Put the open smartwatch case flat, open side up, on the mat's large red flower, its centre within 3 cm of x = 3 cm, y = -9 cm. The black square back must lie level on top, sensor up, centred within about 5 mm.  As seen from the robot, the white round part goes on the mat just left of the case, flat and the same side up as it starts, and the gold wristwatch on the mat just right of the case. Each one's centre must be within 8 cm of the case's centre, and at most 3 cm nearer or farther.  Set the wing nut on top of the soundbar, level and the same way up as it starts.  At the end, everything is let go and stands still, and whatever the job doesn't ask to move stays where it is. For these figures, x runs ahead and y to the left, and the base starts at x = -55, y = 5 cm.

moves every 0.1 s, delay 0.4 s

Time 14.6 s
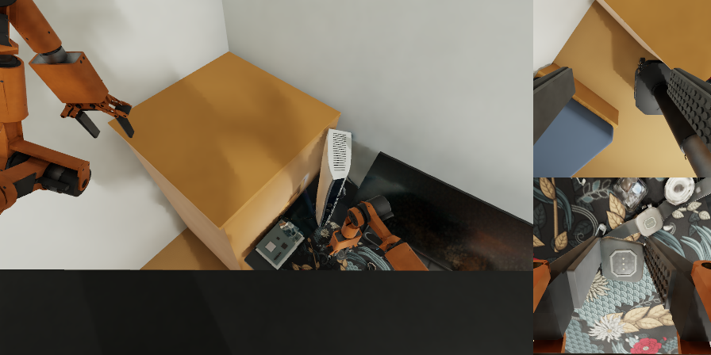C557 R567741320510599502595490529036e601647252 L411612350501600499600499499073e386594318 E500558

R526519461499485500490e535502470
R544530423496474499490e560498447
R551532393492469500490e570489435
R543523389491471502490e565482439
R528511418493481502490e544483459
R512503465497493501490e518492483
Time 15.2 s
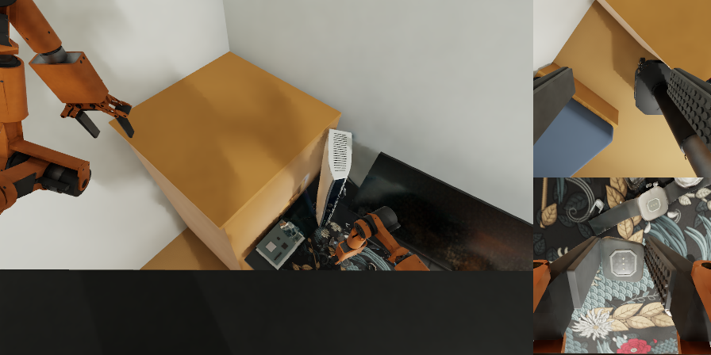C557 R576748304510599502587490549036e611646242 L410612350501600499600499499073e386594319 E500558

R503501494
hold
hold
hold
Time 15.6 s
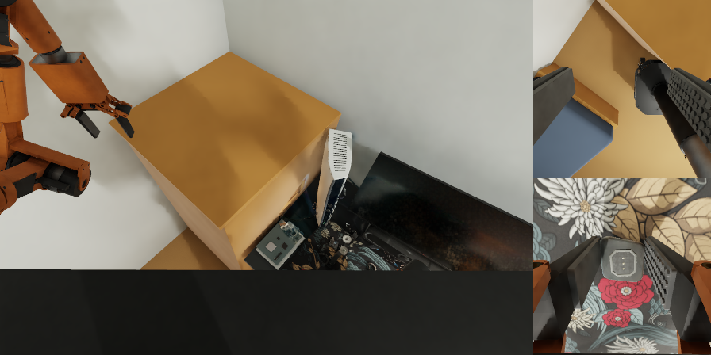C557 R588754270508599494569498572036e630641224 L411612350501600499600499498073e386594319 E500558

R499503503
R499506505
R499509504
R500511501
R500508500
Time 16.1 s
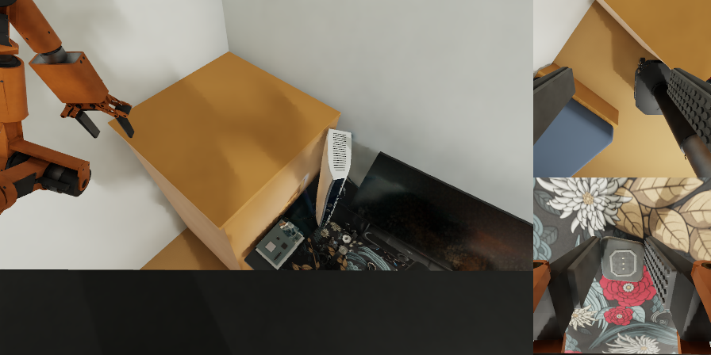C557 R588755271508600495569498572036e630641224 L411612350501600499600499499073e386594319 E500558

R500505500
R500503500500500500514
R500501500500500500510
R499500500500500500508
